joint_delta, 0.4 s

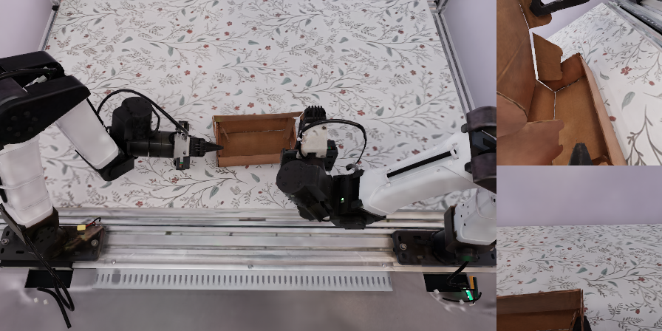R joints 80 101 37 34 76 31, 215 -103 141, 99 5 -11, 5 -100 -2, 0. L joints -41 113 23 71 42 44, 205 72 64, 9 -96 -25, -87 5 -50, 0. Camera -179 13 750, 45 -1 -90, 1 -100 2

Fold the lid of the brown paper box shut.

R526515504441525571499 L502498499492508501500
